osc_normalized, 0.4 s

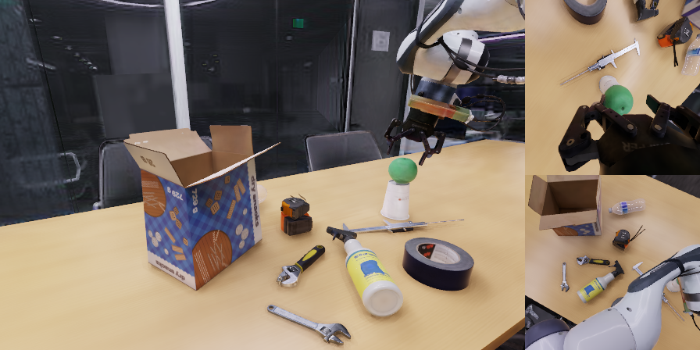R 636 -255 185, 16 22 -96, 69 67 27, 89. Camera 65 438 400, 88 -37 -30, -39 -92 -2

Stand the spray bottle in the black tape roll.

[-0.138, 0.252, -0.051, 0.022, 0.189, 0.104, -1.00]
